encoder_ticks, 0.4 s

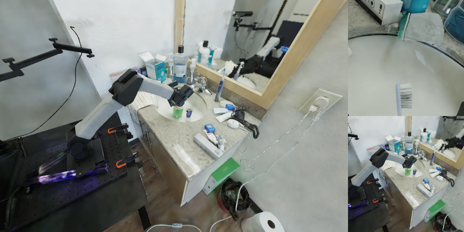R joints 2 148 113 -21 -61 -71, 568 148 -19, 24 89 -40, 95 -13 29, 41. Camera 196 -449 518, 38 61 -70, 85 -52 1
2070,3732,3331,1808,1352,1240,41

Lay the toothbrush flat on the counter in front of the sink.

2068,3730,3323,1817,1346,1242,0
